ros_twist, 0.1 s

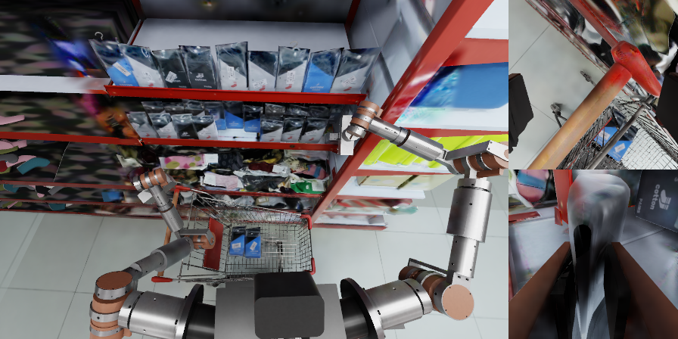R 593 -339 750, 51 -24 -82, 84 -6 54, 13. L 472 457 530, 30 3 -95, 60 -78 17, 72. Camera 25 55 1538, 48 -2 -88, -4 -100 0

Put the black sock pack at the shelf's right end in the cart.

right_twist: {linear: {x: -0.028, y: -0.004, z: 0.044}, angular: {x: 0.00, y: 0.00, z: 0.05}}
right_gripper: {position: 0.000}
left_twist: {linear: {x: 0.000, y: 0.000, z: 0.000}, angular: {x: 0.00, y: 0.00, z: 0.00}}
left_gripper: {position: 0.072}
